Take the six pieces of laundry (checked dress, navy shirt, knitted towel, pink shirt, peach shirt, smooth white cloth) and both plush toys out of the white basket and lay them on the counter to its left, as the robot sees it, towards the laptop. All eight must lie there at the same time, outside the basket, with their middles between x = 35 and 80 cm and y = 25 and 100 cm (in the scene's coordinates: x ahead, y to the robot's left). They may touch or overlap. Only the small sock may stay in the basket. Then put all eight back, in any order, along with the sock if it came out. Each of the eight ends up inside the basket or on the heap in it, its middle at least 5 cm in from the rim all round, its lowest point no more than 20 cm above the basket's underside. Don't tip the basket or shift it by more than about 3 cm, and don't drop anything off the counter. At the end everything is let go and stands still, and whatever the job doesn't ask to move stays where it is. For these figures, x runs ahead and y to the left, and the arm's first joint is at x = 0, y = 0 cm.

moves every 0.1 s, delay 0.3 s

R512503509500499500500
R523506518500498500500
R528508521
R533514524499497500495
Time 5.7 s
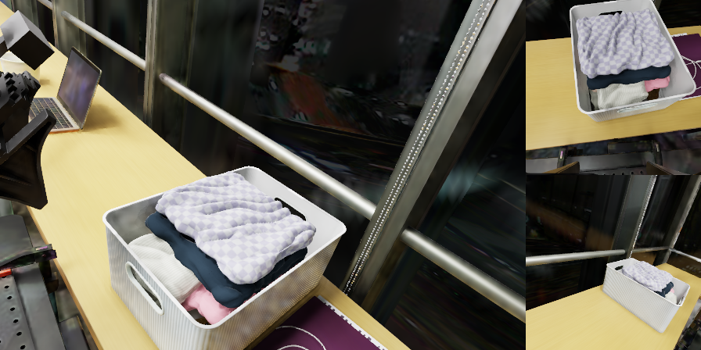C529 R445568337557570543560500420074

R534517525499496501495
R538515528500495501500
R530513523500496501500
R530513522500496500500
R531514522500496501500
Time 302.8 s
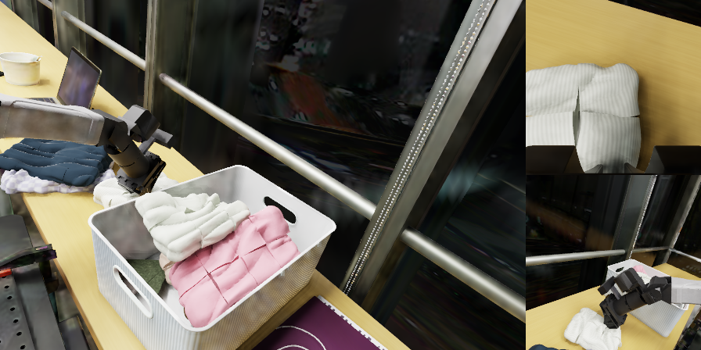C529 R451634427525581553590501457017

R504517496498500500487
R503517495498501500487
R500507492497501501490
R499499490497501501490
R497486487497500501490
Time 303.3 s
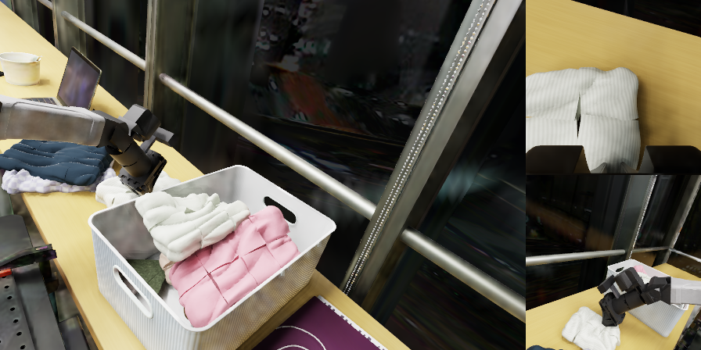C529 R452633429526579556590501457013

R496473484497500501490
R494460482497500501490
R493449479496500501490
R493444480496500501490
R493439483
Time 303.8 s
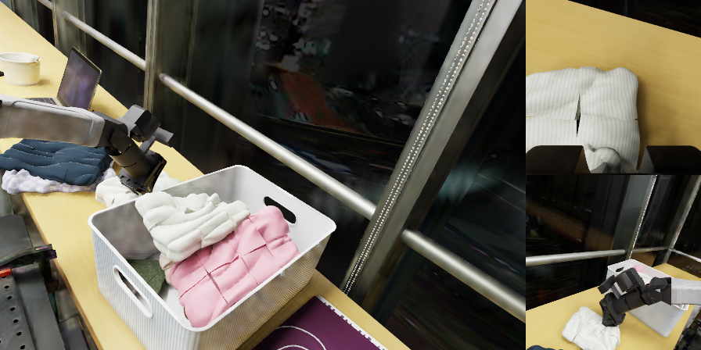C529 R452633428526578556590501457013

R495442488
R496446492
R498449495
R498451496502500498490
R498450496503500498490
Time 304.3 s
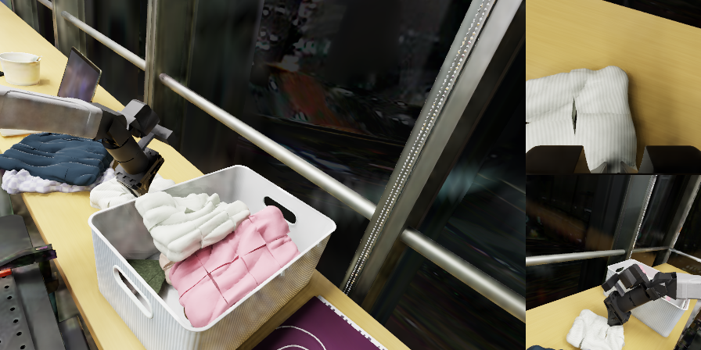C529 R451630424524582552590501456013

R499450497503500498490
R499452498504500497490
R500460500504500497490
R500472501503500498490
R500487501
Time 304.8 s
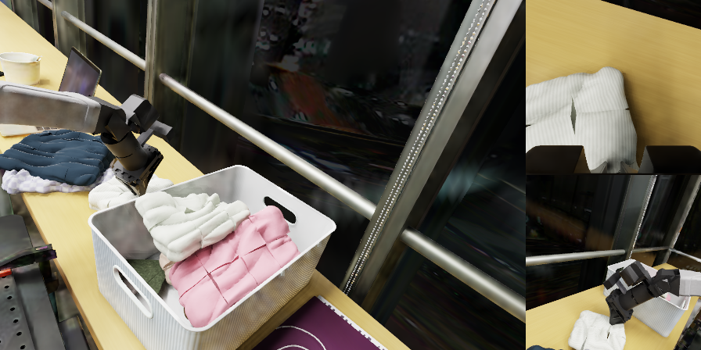C529 R450624422524582552590501456013

hold
R500504499
R501502501
R501502502
R501502502
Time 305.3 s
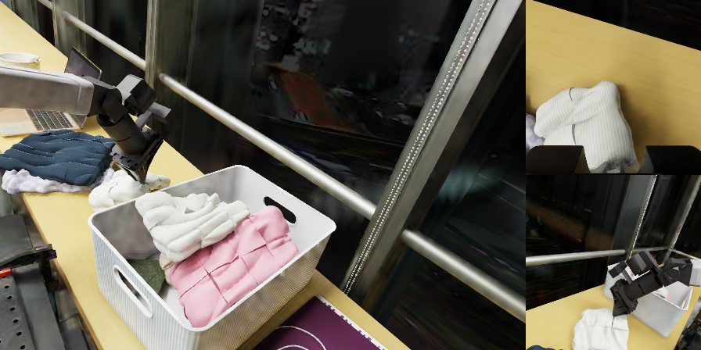C529 R450617422525581554590501456013

R501502502
R501502502
R501502502
R501502502
R501502502
R501487498502499498490
R501473494503499497490
R501452487505499494490
R503428485508498491490
R507409485512498489490
R509424493512499490490
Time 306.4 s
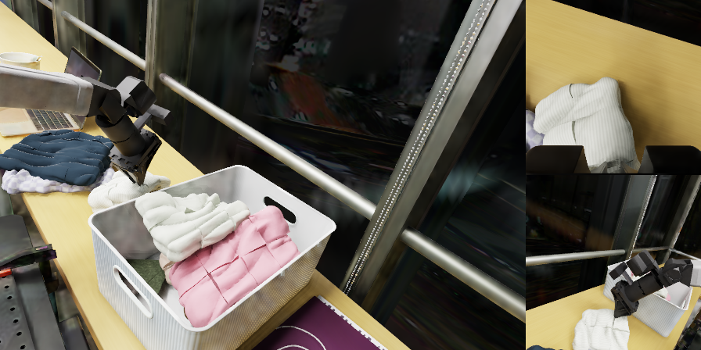C529 R449617419524582552590500457013

R509430490510499491490
R507440486508499491495
R503442480505499492500
R506437472504500492500
R500500500500500500500
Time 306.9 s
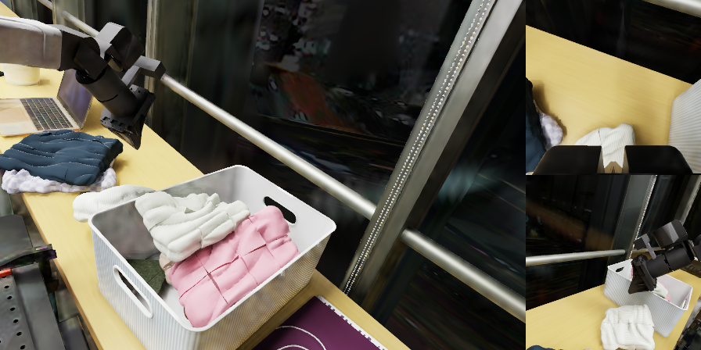C529 R450587416532571562591495459000

R500500500500500500500
R498513503
R499512502
R498512503
R498512503
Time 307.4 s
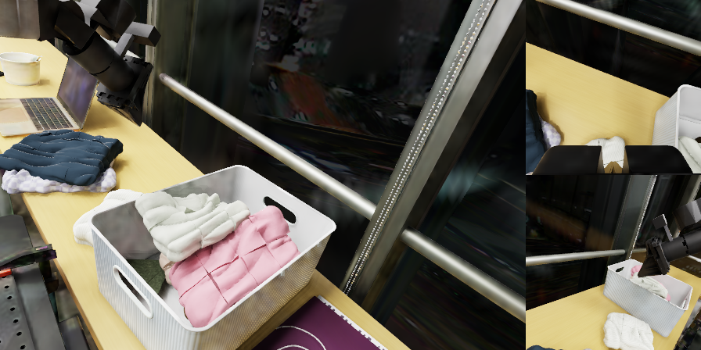C529 R452576413536566566591491459000

R498513503
R490520494494499505515
R482527486490499508515
R474536476485498512534
R467543468482498515518
R465539468482498515510
R462535467482498515518
R463526469485498514520
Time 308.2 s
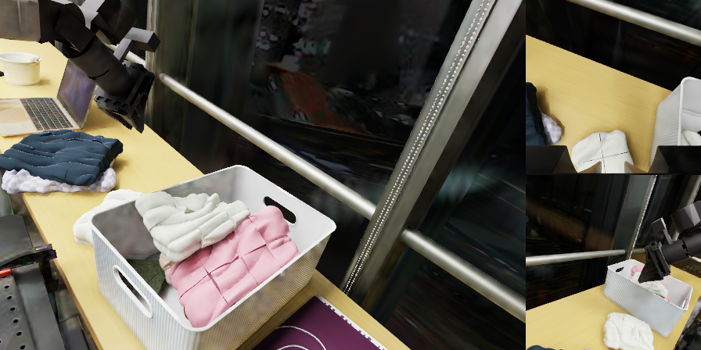C529 R449581409533573560591492460038

R465524471486499513510
R470517475489499512500
R473510479492500510512
R476507482493500509512
R476507483494500509506
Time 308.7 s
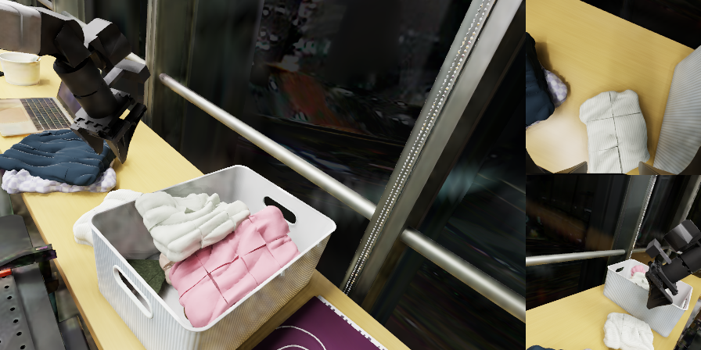C529 R440593400523586545593495463056

R477504485495500508500
R479504486495500508500
R480502488496500507500
R481501489497500507505
R481502489497500507505
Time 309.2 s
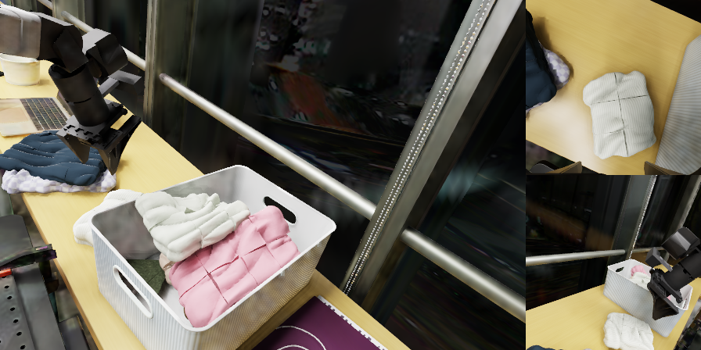C529 R437596396519590538593496463069

R481503488496500507500
R482501489497500506500
R483499492498500506500
R485498493499500505500
R486497494500501505500
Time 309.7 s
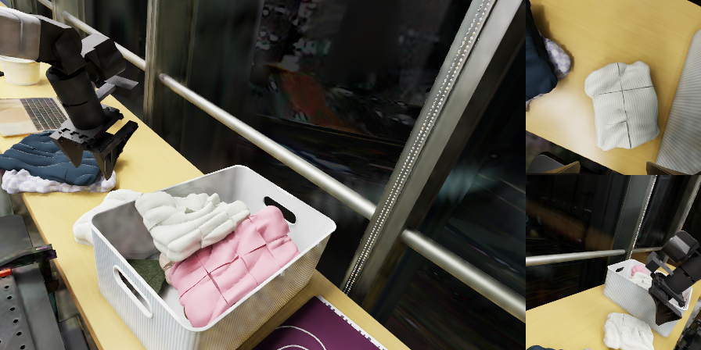C529 R435598394517592535593497463074

R487497494500501505500
R487496494500501505500
R489494496501500504500
R492491498
R495492500
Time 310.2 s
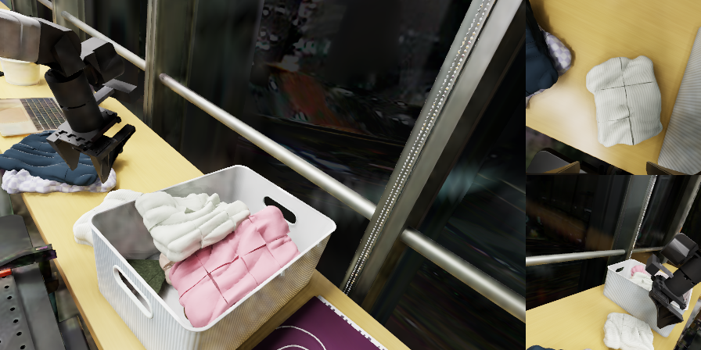C529 R433599392515593533593499463074

R498495501
R500500500
R501503500
R501503499
R501503499
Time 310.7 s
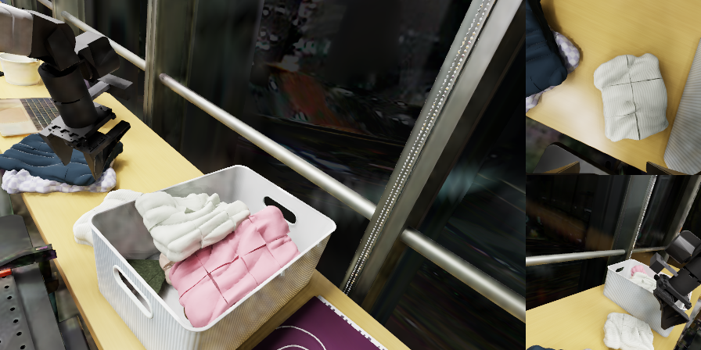C529 R431596392512593535593501463074

R501503499
R501502500
R501502500
R501502500
R501502500
hold
R504514507499498500500
R507527514498496500500
R510539521498493500500
R513549527498492499500
R514546530500491499500
R516541534503491497500
R517537537506490497500
R516533536507491496500
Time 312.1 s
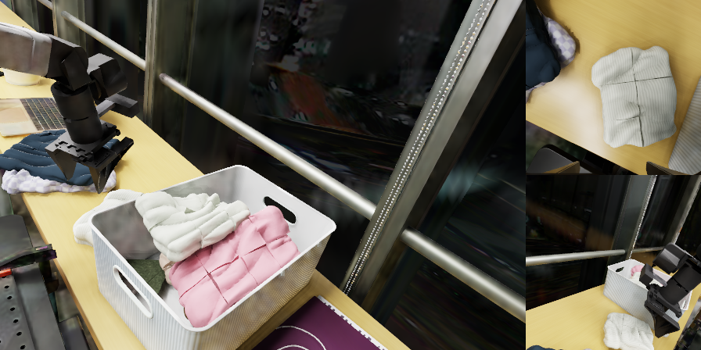C529 R432610393508596528594502467074

R513537531506493497500
R511541527506494497500
R509539523506495497500
R508536521506496497500
R506532516504497497500
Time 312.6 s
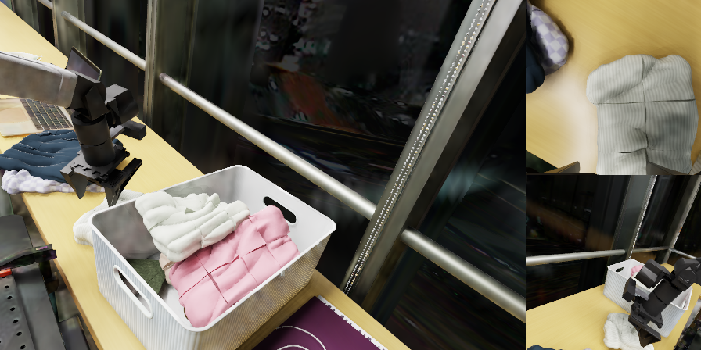C529 R435623399506596528596502473074

R504531513503497498500
R503531510502497499500
R502531508501497499500
R502531507501497499500
R502532506501497499500
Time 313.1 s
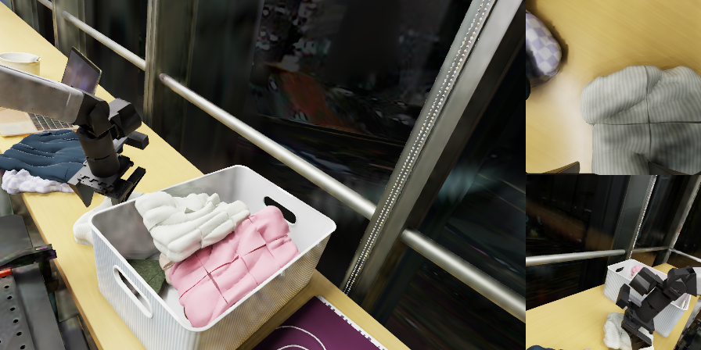C529 R436629403507594532597501474074

R502528506501497499500
R502525507501497499500
R502521507502497499460
R502519507502497499460
R502518506501498499460
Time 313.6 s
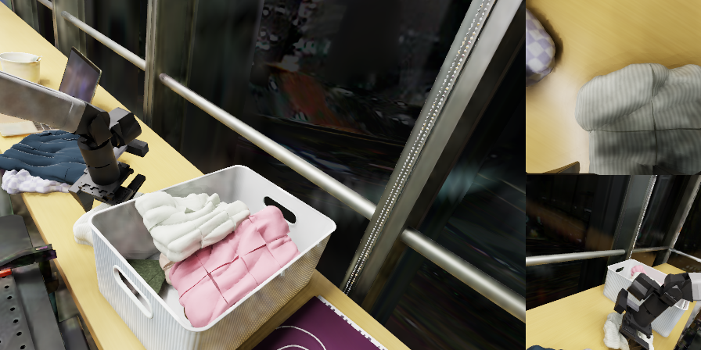C529 R436633403507595532597501474074

R502518506501498499460
R502517506501498499460
R502515506501498499460
R502504503
R503491500501500498460
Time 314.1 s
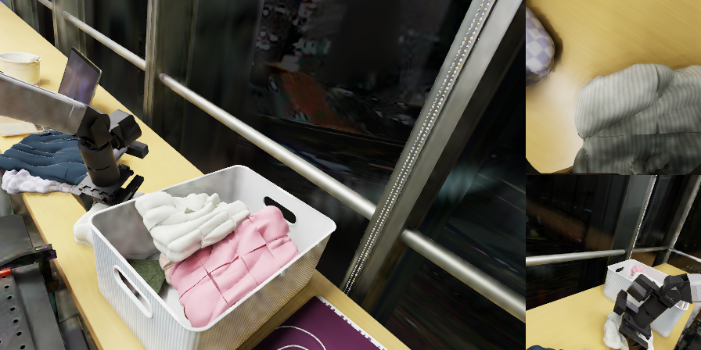C529 R436635403507594532597502475061

R502474496501500498460
R501461493501501498460
R500449490501501499460
R499437487
R498434486
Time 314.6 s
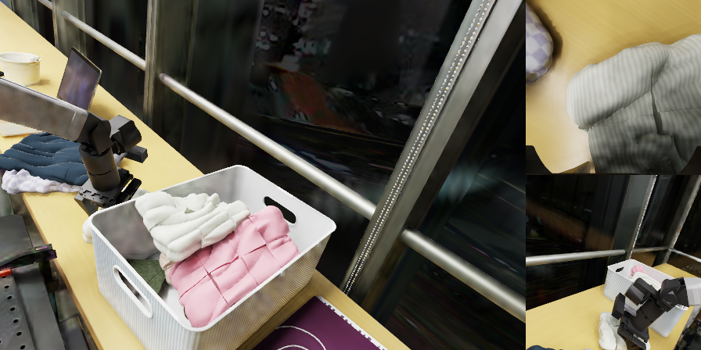C529 R436637404506594533597502477050

R497432485
R497440488
R498449489
R498455490
R499456492
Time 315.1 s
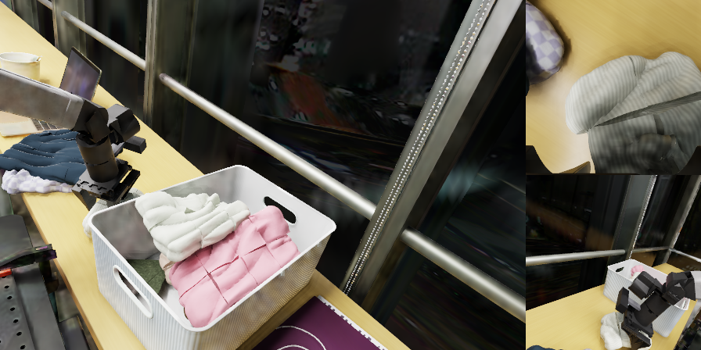C529 R435629403506594533597501478050

R499456492
R499456493
R500458495502502498490
R501463497502502498490
R502473498
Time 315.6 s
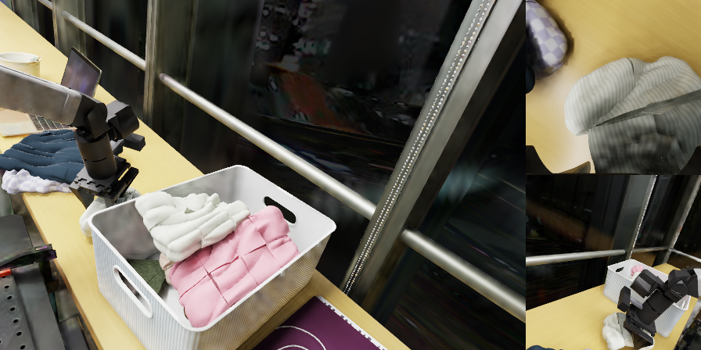C529 R435627401505595531597502478050

R502486499
R501497498
R500504497
R501505498
R501504499
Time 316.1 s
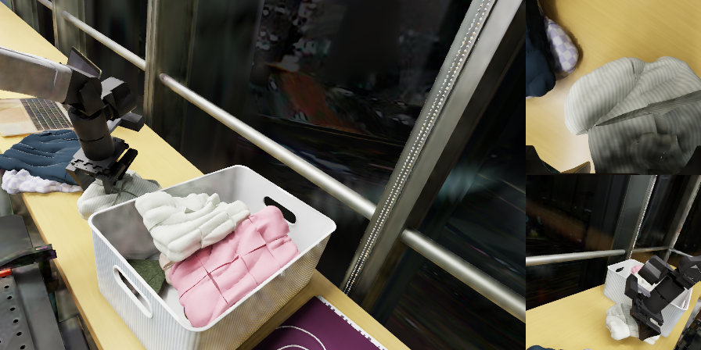C529 R435617401507594534597501478050

R502504500
R502504500
R502504500
R502504500
R501503500
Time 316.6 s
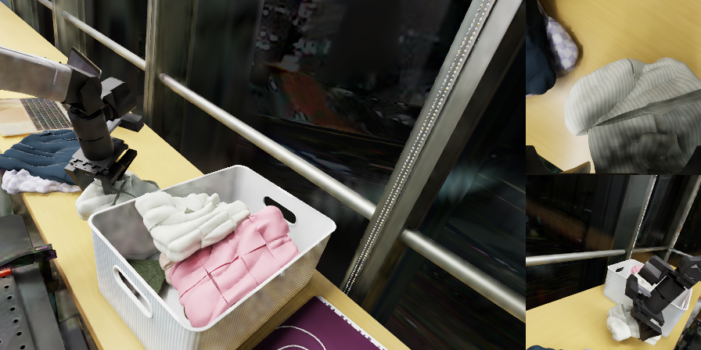C529 R434617400507594534597501477050

R501504500
R501503500
R503488504504500499490
R505473507507500497490
R507450512513499495490
R509427518518499492490
R507431518517499493490
R509422520519499491490
R509421519519499491490
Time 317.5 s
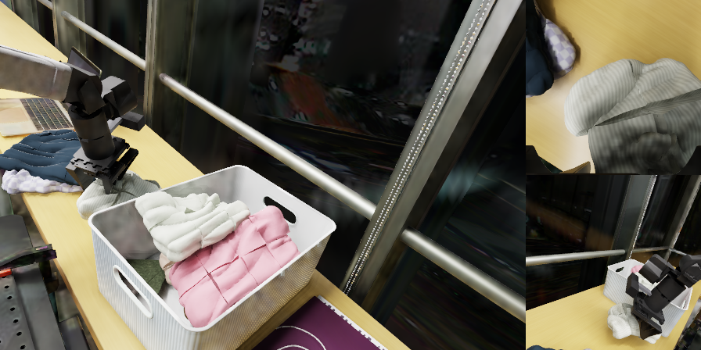C529 R436613401509593536597500476050

R515420510518501490490
R522417502518503489490
R529430488514506490490
R533444478510508491490
R534458473507509492490
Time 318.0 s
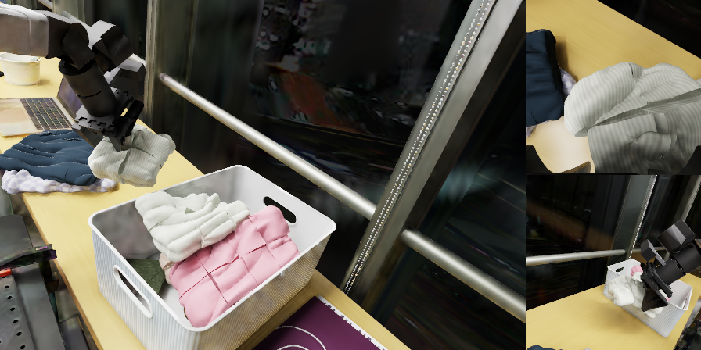C529 R441588407519582555596495474050

R523473481504506494490
R521483479502506496490
R521489476500506497490
R525491470499507497490
R521491473499506497490
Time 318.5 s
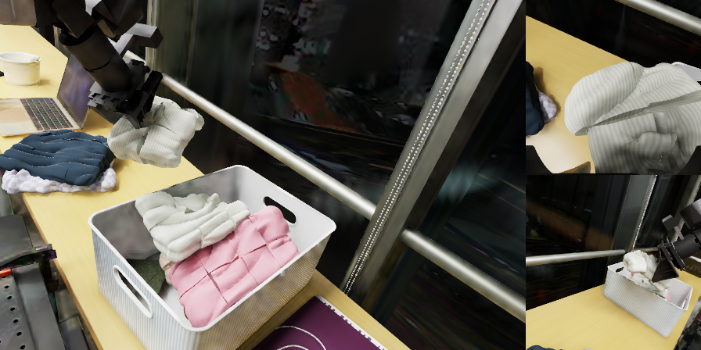C529 R454574399532575558592490462050

R522492470499507497490
R521493469498506498490
R523494466498507498490
R518494472498505498490
R518495470497506498490
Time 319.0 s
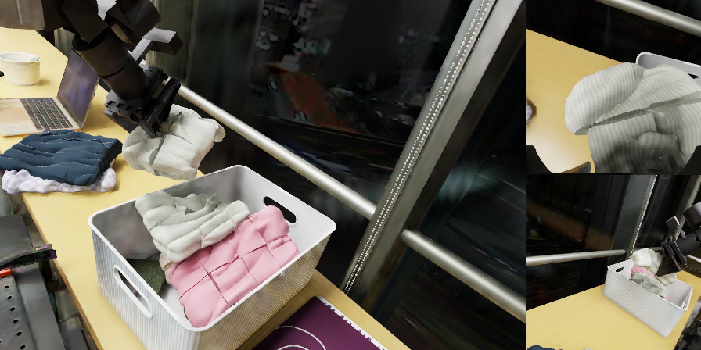C529 R465573389539575553587488452050

R518495469497506499490
R521496465496507499490
R516496470496505499490
R519497470496505499490
R520498471496505500490
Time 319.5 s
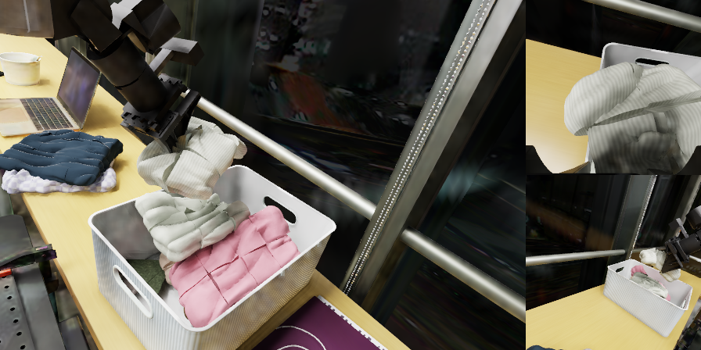C529 R476574378545576547581487442050

R524499469496506500490
R521502476496504500490
R521518477493504503490
R519535479491503508490
R520546478489503511490
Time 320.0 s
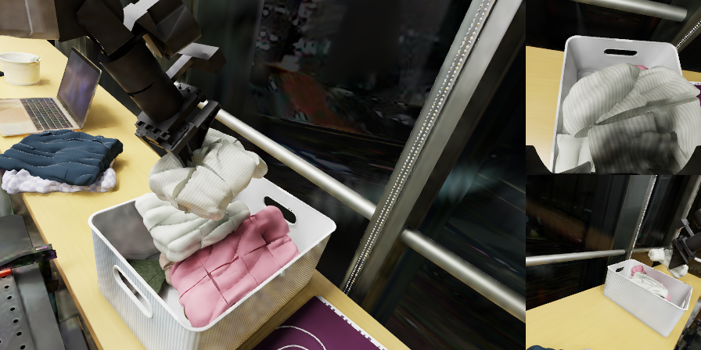C529 R485570366552575540572486433050

R513540482490502510490
R506542485490500510490
R500541491491499510490
R500541496492498510490
R501540496493498509490
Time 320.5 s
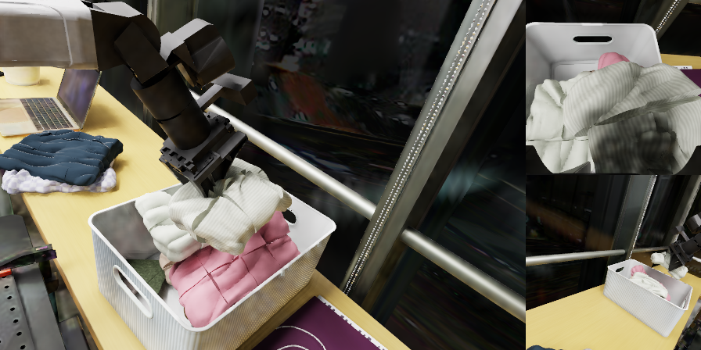C529 R494580358549582530568486428050

R499538495493498509490
R497533495494497508490
R498528497495497506490
R498524499496497505490
R498523500496497505490
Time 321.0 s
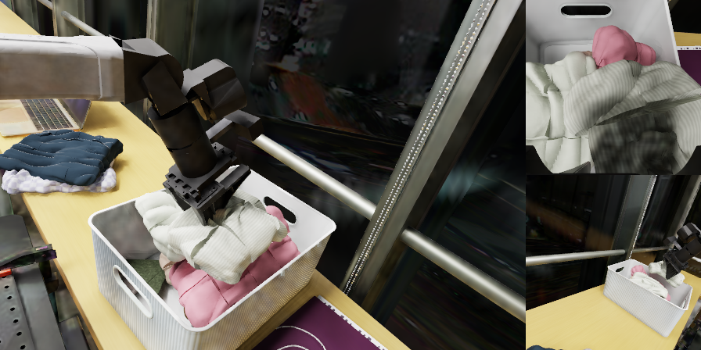C529 R494591357542588525568488428050

R498524499496497505490
R497524499496497505490
R497524499496497505490
R497522499496497505490
R497522499496497505490
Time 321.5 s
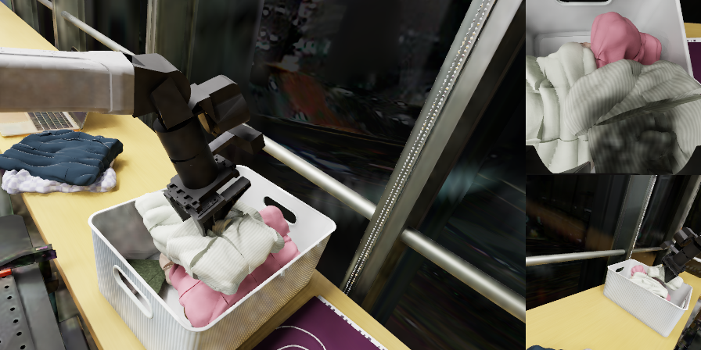C529 R494595357539589523569488428050

R497519499496497504490
R497515499497497504490
R497513499497497503490
R497513499497497503490
R496513499497497503490
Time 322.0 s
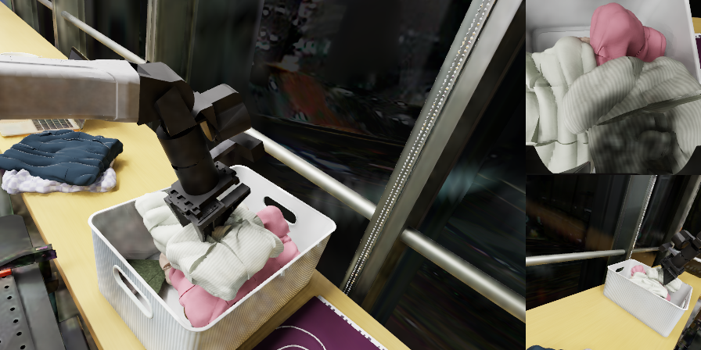C529 R494597357538590522569489428050

R496511499498497503490
R497508499499498502490
R497505500
R497503500
R497503500
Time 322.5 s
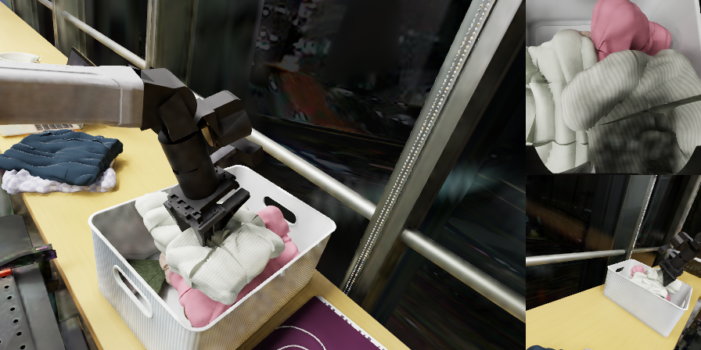C529 R494599356536591521571488430050

R498502501
hold
R501498501
R501498501
R501497502
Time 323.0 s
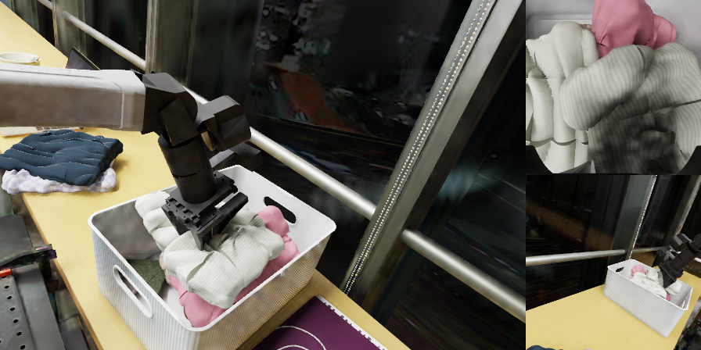C529 R493601356535592520571488431050

R501497502
R501496502
R501496502501500499524
R502496502501500499524
R502496502501500499523
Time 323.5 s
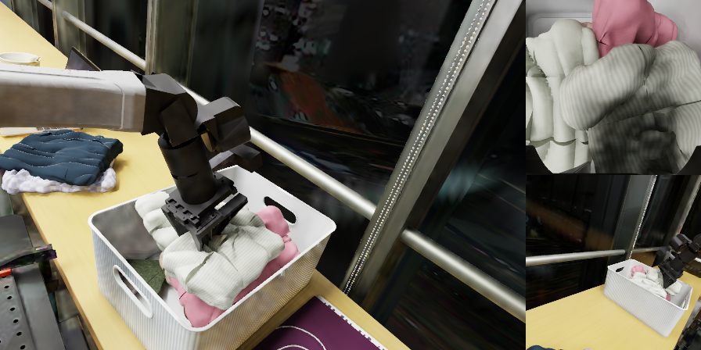C529 R493601356534592520571488431050

R501496503
R501496503
R501496503
R501496503
R496485500
